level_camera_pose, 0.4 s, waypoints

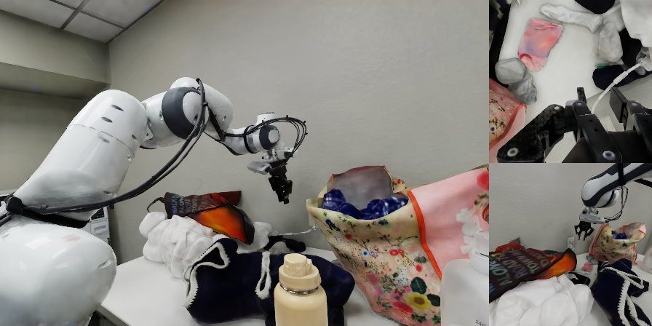R 145 175 963, 15 97 17, -41 -9 91, 34. Camera 437, 0 2 100, 100 6 0
R536544491515597517459491591034

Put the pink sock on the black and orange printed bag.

R544584483500600500511500599034
